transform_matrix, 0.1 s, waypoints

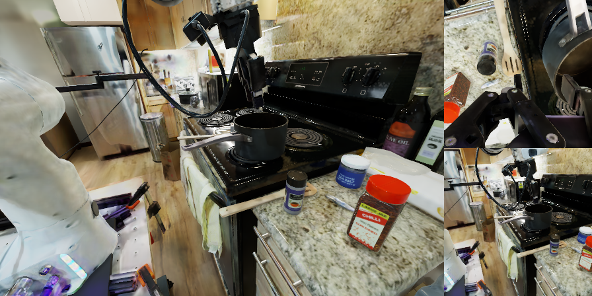R 439 -59 274, 24 -1 -97, 33 94 7, 49. Camera 197 -389 356, 37 81 -45, 89 -44 -7
matrix: -0.912 0.331 0.243 0.439 0.338 0.941 -0.012 -0.059 -0.232 0.072 -0.970 0.274; gripper: 0.049

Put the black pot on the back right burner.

matrix: -0.898 0.356 0.260 0.460 0.362 0.932 -0.026 -0.041 -0.251 0.071 -0.965 0.254
